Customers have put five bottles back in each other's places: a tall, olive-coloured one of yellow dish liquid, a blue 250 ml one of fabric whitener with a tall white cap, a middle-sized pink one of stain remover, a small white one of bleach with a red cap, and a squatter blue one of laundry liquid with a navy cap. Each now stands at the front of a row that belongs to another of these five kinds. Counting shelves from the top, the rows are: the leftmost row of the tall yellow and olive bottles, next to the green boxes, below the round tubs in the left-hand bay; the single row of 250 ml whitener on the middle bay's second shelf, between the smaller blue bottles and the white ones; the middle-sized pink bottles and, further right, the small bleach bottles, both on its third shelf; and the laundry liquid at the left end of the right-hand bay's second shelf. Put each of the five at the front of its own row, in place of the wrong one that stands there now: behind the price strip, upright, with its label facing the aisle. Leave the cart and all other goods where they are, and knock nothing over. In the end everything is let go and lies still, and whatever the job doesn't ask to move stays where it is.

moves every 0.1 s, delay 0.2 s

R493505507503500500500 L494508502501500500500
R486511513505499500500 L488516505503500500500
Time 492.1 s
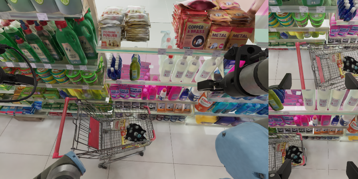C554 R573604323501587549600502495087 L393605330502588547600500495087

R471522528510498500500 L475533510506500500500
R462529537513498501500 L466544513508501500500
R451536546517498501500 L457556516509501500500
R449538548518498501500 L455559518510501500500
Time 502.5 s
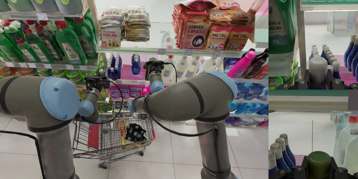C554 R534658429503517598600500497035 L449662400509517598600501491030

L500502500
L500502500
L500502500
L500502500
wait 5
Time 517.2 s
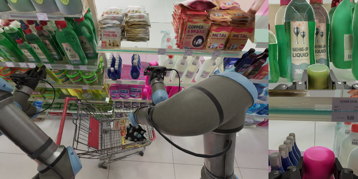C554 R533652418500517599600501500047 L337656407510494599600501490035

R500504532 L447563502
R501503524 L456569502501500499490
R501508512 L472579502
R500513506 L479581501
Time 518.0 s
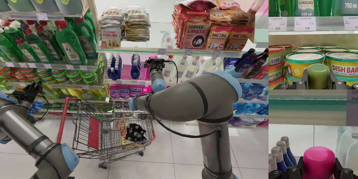C554 R534657430500517598600500499047 L314702410509492599600501491035

R500511500 L502581502
R500507500 L502577501501500500490
R500503501 L502558501
R500503501 L501542500
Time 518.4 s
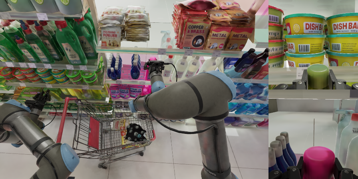C554 R534660430500517598600500499047 L314731410509491599600501491035

R500502501 L501520500
L501511500
L502504500
L501503500
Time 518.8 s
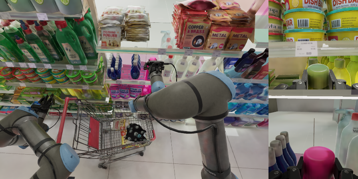C554 R534660430500517598600500500047 L314741410509490599600501491035

L501502500
hold
hold
R500501499500501500521 L501501510
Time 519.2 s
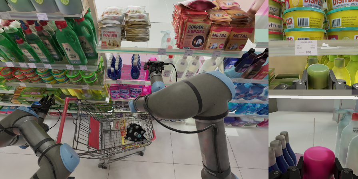C554 R534660430500517598600500499047 L314741410509490599600501491035

R500501498500501500521 L501501520
R500501498500501500521 L501500532
R500500499500500500514 L500500535
R500499492 L500500538
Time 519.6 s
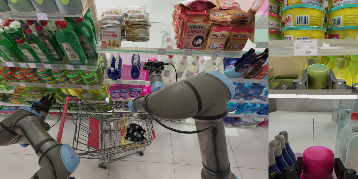C554 R534661430502518598600500498067 L315742416509490599600500491035

R500500485 L500500537
R500498469 L500500530
R500497459 L500500524
R500497443 L500504515498500500490
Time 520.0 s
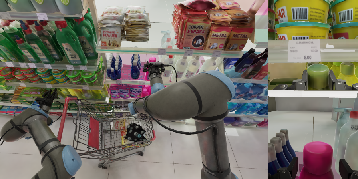C554 R534662425502518598600500498068 L315742430509490599600501491035

R500498436 L501506512497500500490
R506504441 L501510510495500500490
R512509453 L500508513495500500490
R526523472501500500487 L499508513495500500490
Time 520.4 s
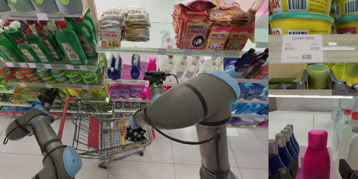C554 R533662404502518598600500498068 L316744434509494599600500491035

R534533482500500500487 L499505512495500501490
R547546494500500500487 L499502510496500501490
R551550497 L500501509496500501490
R556554500 L499501505
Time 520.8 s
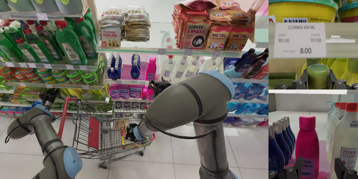C554 R544673395502518598600500498055 L316747438509501600600500491035

R555553499 L499500503
R555553499 L499500500
R555553499
R555553500
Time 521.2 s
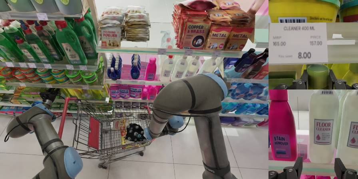C554 R565692394502517598600500498055 L316747440509502600600500491035

R555553500
R555553500
R555553499
R555553499
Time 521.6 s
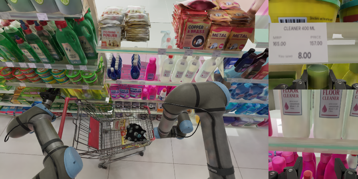C554 R585712394502518598600500498055 L316747440509502600600500491035

R555553499
R555553500
R555554499
R551550499
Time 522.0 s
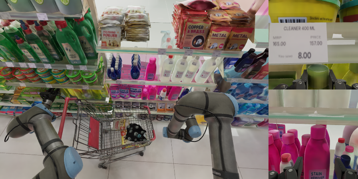C554 R605731393502517598600500498055 L316747440509502600600500491035

R547546499
R535534500
R525525500
R511512500
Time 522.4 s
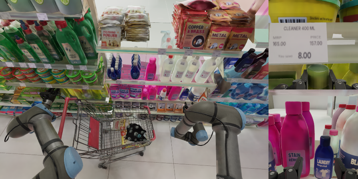C554 R622748392502517598600500498055 L316747440509502600600500491035

R505505500
hold
hold
R499500510 L500500499500500500521
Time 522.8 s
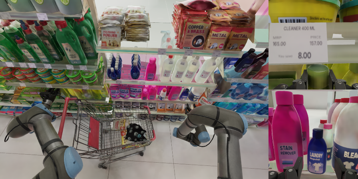C554 R625752392502517598600500498055 L316747440509502600600500491035

R499501520500501500500 L500500499500500500521
R498502541500503500500 L500500499500500500521
R498505553500505500500 L499500499500500500514
R498504563500504500500 L499499493
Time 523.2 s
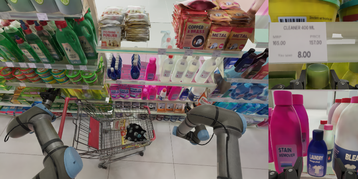C554 R625752401504517598600500496055 L316747440509502600600500491056

R499504561500503500500 L499499487
R500501554 L499499475500500500531
R500501548 L498499468500500500531
R501500535 L498499454500500500529
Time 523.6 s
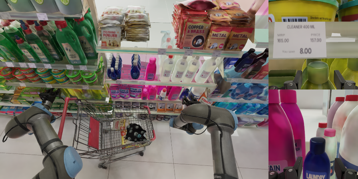C554 R626753420507517598600500493055 L316748435509503600600500491058

R501501526 L499498446500500500516
R500501512500500500460 L499498443
R500501506500500500460 L499498447
R499501501500500500460 L499498460
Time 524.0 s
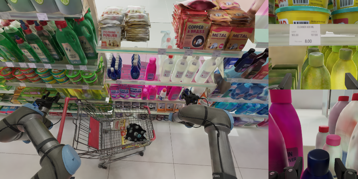C554 R627753431507517598600500493054 L314748417509503600600499491087

R500500501500500500464 L499498472
R500500500500500500465 L500498487
R500500500500500500465 L499499495
R500494500500500500466
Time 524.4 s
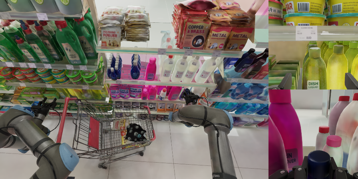C554 R627753431507517598600500493034 L314748405509503600600499491087

R500487500
R500480500
R500476502
R500483502
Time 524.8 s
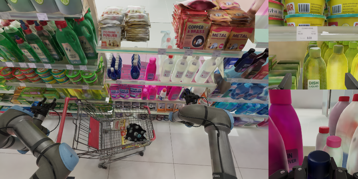C554 R627750430507518598600500493034 L313747405509503600600499491087

R500491502
R500496501
R500497501
R500497501
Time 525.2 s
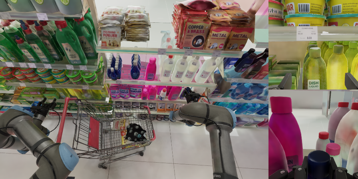C554 R627747431507518598600500493034 L313747405509503600600500491087

R500496501
R500497501
R500498501
hold
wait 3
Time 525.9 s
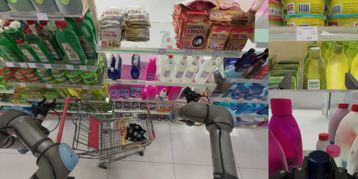C554 R627746431507517598600500493034 L313747405509503600600500491087

R500500492
R500500484
R500500468
R501499458
R500499441
R500499432
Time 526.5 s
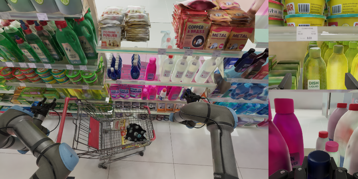C554 R626747421507517598600500493034 L313747405509503600600500491087

R503495434
R507490442
R515477461
R521468472
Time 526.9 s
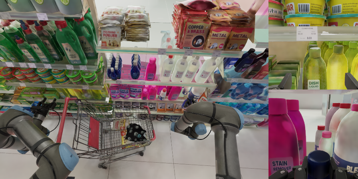C554 R626745398507517598600500493034 L313747405509503600600500491087

R531451488500498500490
R538442494
R543434500500497500490
R543435500
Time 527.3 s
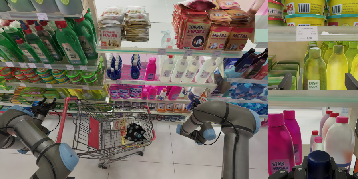C554 R637727391505518598600500495034 L313747405509503600600500491087

R543434500500498500490
R543434499500498500490
R543434499
R544434499501498500490
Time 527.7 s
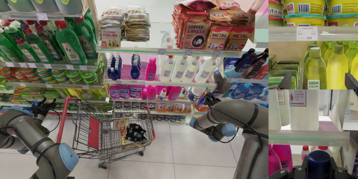C554 R651706391503518598600500497034 L313747405509503600600500491087

R543434500501498500490
R544434500500497500490
R543434500
R544433499500498499490
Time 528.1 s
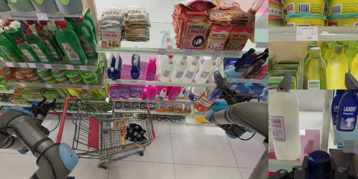C554 R666683390500517598600500500034 L313747405509503600600500491087

R542434499501498500490
R542435500500497500490
R535447508
R529457515
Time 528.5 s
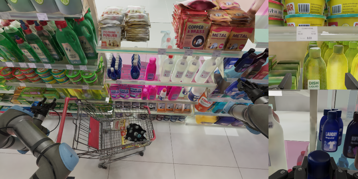C554 R682659389498517598600501502034 L313747405509503600600500491087

R517475532
R512485544
R505498556
R502503558
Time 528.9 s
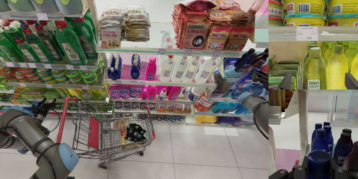C554 R691646401497517598600500503034 L313747405509503600600500491087

R500505551
R500505544
R501503531
R500504524
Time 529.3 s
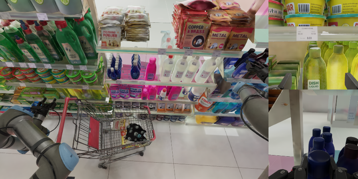C554 R692647419497517598600500503034 L313747405509503600600500491087

R500507511
R500512505
R500515500
R501517500
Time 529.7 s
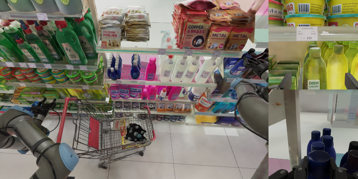C554 R692648423497517598600500503034 L313747405509503600600500491087

R501516500
R501516500
R500509500
R500505499
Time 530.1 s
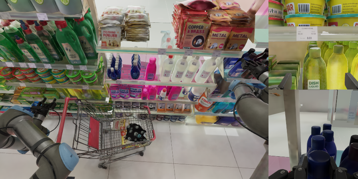C554 R692653424497518598600500503034 L313747405509503600600500491087

R500503499
R500503499
R501501500
hold
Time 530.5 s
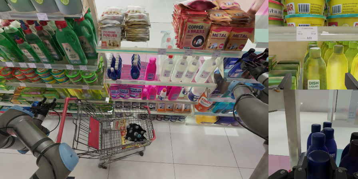C554 R692654423497518598600500503034 L313747405509503600600500491087

R501501499500499500521
R500502498500499500521
R500502499500500500521
R500501500500500500514
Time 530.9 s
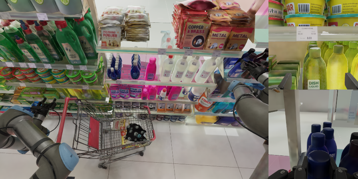C554 R692654423496517598600500504041 L313747405509503600600500491087

R501500492
R501499484
R502500467
R502497456
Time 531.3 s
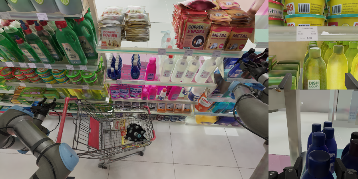C554 R692655421496518598600500504055 L313747405509503600600500491087

R501499440
R500499433
R491505440
R484510453
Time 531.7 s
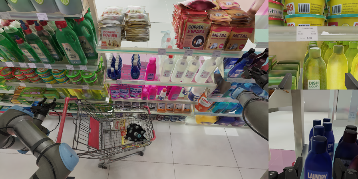C554 R692655401496518598600500504055 L313747405509503600600500491087

R468524473
R459532484499500500500
R446542495
R441545498498500500500
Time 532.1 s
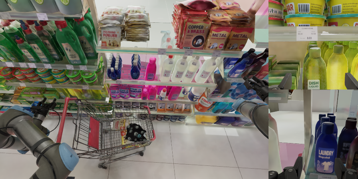C554 R679664389496518598600500504055 L313747405509503600600500491087

R437549500
R438552500498500500500
R438552500
R438552500498500500500
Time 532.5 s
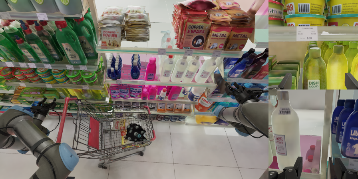C554 R660679390496519598600500505055 L313747405509503600600500491087

R438552500498500500500
R438552500
R437552500498500500500
R438552500
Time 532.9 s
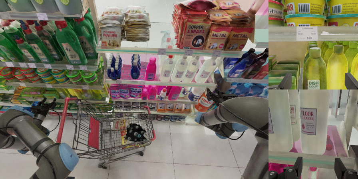C554 R637698391495521598600500505055 L313747405509503600600500491087

R438552500497500500500
R437552499
R438551499
R438552499498500500500
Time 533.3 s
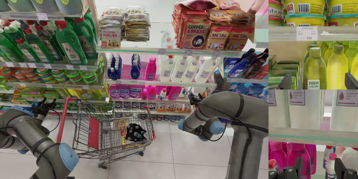C554 R615716392495524597600500505055 L313747405509503600600500491087

R438552500
R437552500498499500500
R441548500
R445545499498500500500
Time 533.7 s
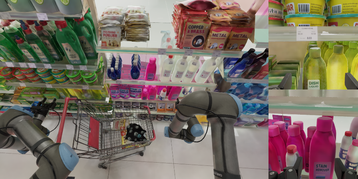C554 R592735393495526597600500505055 L313747405509503600600500491087

R459534499
R471525499
R487511500
R494505500
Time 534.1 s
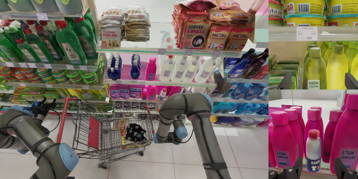C554 R575749393495527596600500506055 L313747405509503600600500491087

hold
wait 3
R501502509500498499500
R501503519500495499500
R502505539500491500500
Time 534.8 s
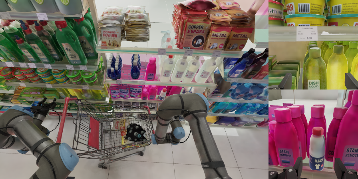C554 R574749394494527596600500506055 L313747405509503600600500491087

R502506552500488500500
R499505561500490500500
R496504559500492500500
R492503552500497500500
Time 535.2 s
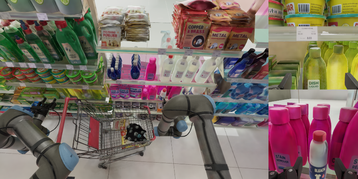C554 R575751411482527595598500519055 L313747405509503600600500491087

R491501546
R491501533
R493500524
R497501512499500500460
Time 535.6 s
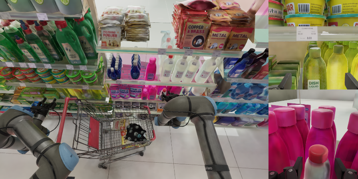C554 R573752428480527594598500521055 L313747405509503600600500491087

R498501506500500500460
R500501501500500500460
R500499501500500500461
R500500500500500500461
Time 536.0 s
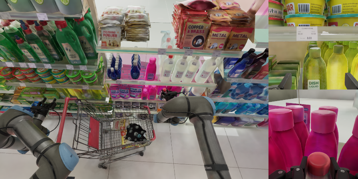C554 R572752431480527594598500521039 L313747405509503600600500491087

R500500500500500500462
R500493500
R500486500
R500480500
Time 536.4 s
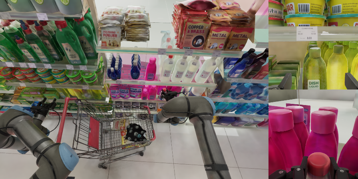C554 R572752431480527594598500521037 L313747405509503600600500491087

R500478501500500500464
R500485501500500500465
R500492501500500500465
R500497501
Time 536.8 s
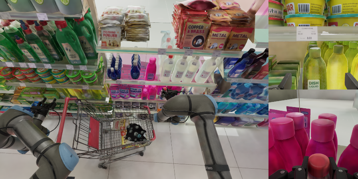C554 R572746431480528594598500521035 L313747405509503600600500491087

R500497501
R500498501
hold
hold
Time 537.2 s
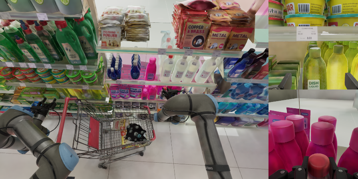C554 R572746431480528594598500521035 L313747405509503600600500491087

hold
R500499492
R500500484
R500499466
R500499455
R500499437
